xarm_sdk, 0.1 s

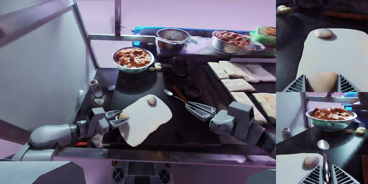R 332 -222 150, 73 56 -39, 59 -80 -3, 15. L 318 119 42, 54 -65 -53, -77 -64 0, 53. Base. Head 0 50. Camera 53 23 580, 64 2 -77, 3 -100 0
right.set_servo_cartesian([331.6, -222.4, 150.1, -175.3, -67.0, 32.2])
right.set_gripper_position(105)
left.set_servo_cartesian([317.7, 119.3, 41.5, 179.8, -58.0, -49.8])
left.set_gripper_position(377)
base.move(0.0, 0.0, 0.0)
head.move(0.0, 50.3)

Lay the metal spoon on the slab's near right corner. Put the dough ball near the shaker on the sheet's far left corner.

right.set_servo_cartesian([306.9, -235.2, 145.3, -178.7, -63.6, 34.1])
right.set_gripper_position(75)
left.set_servo_cartesian([317.5, 119.4, 41.6, 179.7, -58.0, -49.7])
left.set_gripper_position(349)
